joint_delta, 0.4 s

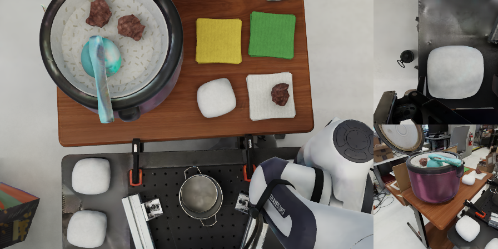R joints -46 12 7 -154 -25 156 -18, 278 -223 38, -21 -2 -98, -7 100 0, 87. Camera 328 50 1003, 7 -2 -100, 0 -100 2

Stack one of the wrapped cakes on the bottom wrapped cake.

R513582470526438549557499
